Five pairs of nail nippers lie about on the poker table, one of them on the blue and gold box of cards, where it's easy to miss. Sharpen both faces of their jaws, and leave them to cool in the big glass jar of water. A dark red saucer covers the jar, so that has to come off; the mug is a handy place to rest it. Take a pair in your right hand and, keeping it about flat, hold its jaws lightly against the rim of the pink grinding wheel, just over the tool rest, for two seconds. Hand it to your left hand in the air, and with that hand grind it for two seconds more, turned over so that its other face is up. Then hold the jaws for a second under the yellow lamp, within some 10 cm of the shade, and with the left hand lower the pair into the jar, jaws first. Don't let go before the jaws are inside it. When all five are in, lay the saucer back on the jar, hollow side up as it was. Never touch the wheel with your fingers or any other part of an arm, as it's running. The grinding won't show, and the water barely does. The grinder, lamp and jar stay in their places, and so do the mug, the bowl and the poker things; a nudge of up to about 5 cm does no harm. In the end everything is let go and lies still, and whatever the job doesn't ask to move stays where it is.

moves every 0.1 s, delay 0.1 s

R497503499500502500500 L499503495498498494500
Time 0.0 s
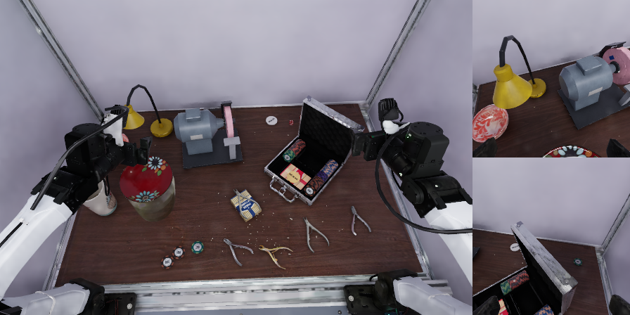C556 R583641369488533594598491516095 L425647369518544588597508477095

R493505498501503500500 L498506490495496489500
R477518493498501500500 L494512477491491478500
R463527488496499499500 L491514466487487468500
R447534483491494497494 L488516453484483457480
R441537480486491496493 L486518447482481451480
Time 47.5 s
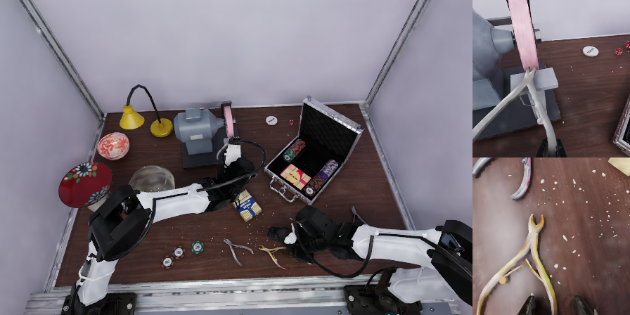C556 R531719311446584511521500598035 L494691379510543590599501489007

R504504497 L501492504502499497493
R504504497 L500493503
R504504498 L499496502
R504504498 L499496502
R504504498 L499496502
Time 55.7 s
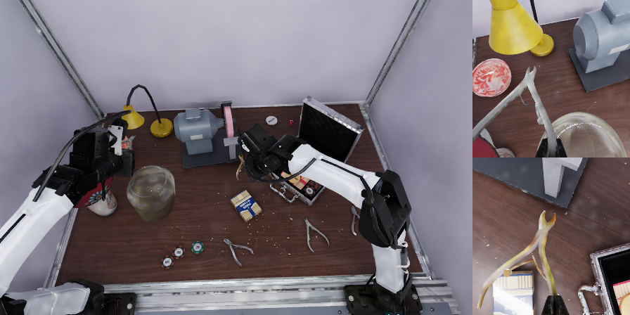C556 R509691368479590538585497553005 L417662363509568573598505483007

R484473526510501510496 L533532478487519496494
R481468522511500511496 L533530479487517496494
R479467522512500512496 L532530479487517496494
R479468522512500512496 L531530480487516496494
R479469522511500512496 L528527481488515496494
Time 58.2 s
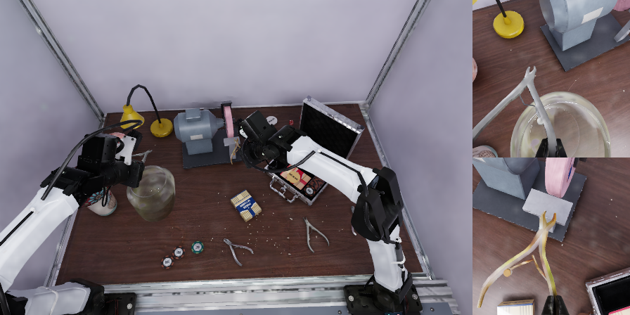C556 R504684377472584547586500551004 L425671358522576561594499467007

R501501499 L500498501
L500498501
R501501499 L500498501
L500498501
L498498505501501499494
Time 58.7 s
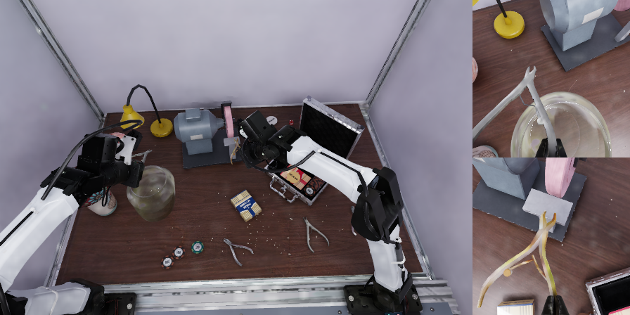C556 R504684377472584547586500551004 L425671358522576561594499467007

R501501499 L495498509501502499494
L485499519501503499494
L475500529501503499494
R501502499 L468500536501503499494
R501502499 L467500538502504500494
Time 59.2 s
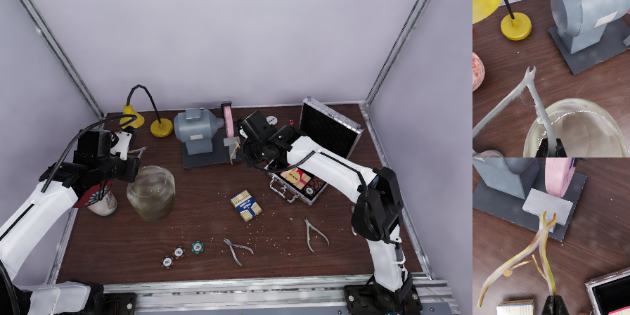C556 R504684377472584547586500551004 L419672363521576561595499469007

R500502499498499499496 L474499531502505499494
R500503499497498499496 L479498525502504499494
R495503505496497499496 L489497514502504499494
R489503513495495499496 L496496507501504499494
R487502520496495500496 L500496503501504499494
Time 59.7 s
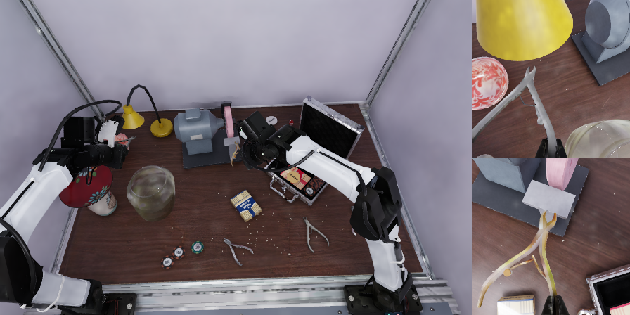C556 R504685376473586544585501552004 L408673374520576562595500470007

R491504521497495499496 L501496501501503498494
R496505514498496499496 L500498500500503498494
R497502510499496499496
R497500507500496499496
R496499508501497500496
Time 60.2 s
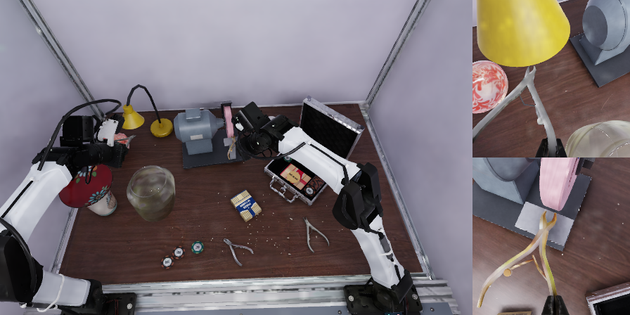C556 R502687383473587541585502553004 L408672374521575562595499469007

R496500507501497500496
R497502507
R497502509 L501502498
R497501509 L500503498
R497500507501497500496 L499503492496501502494
